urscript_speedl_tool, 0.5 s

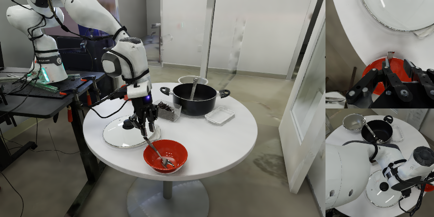R -56 444 623, 14 98 -11, 67 -1 74, 32. Camera 549, 0 48 88, 100 0 0

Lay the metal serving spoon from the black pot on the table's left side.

speedl(in_tool([0.041, 0.134, -0.029, -0.15, 0.05, 0.39]), a=5)
rq_move(159)
